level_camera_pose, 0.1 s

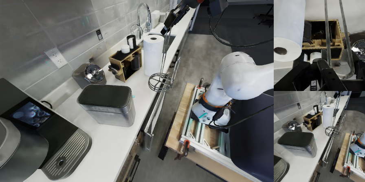R 117 155 477, -45 83 31, -61 -3 -79, 34. Camera 539, -6 76 65, 100 8 0
R529539369455583531439497421034

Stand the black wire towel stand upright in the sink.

R541538375456582537436500423000
